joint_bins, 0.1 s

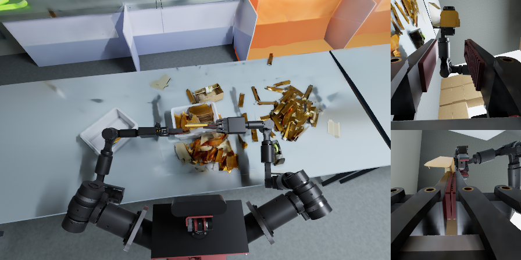R joints -77 90 123 -91 103 96 89, 460 -72 283, 0 100 2, -97 0 -26, 1. L joints 59 91 -102 -90 -91 74 -13, 436 73 282, 0 -100 -1, -26 -1 97, 32. Camera -120 15 1313, 48 -2 -88, -5 -100 0

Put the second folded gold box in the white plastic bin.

128 128 128 128 128 128 128 0 128 129 129 128 129 127 128 123
